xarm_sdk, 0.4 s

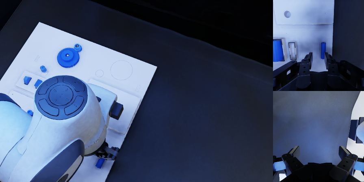R 322 -254 298, -3 0 -100, -100 0 3, 85. L 310 131 77, 0 -1 -100, -9 -100 1, 28. Camera 196 -13 787, 37 13 -92, 33 -94 0
right.set_servo_cartesian([322.2, -253.6, 298.4, 178.2, 0.0, -89.9])
right.set_gripper_position(849)
left.set_servo_cartesian([310.4, 130.6, 77.2, 179.7, -0.1, -4.9])
left.set_gripper_position(277)

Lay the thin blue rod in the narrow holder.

left.set_servo_cartesian([310.2, 118.6, 66.7, 179.8, -0.1, -4.1])
left.set_gripper_position(279)
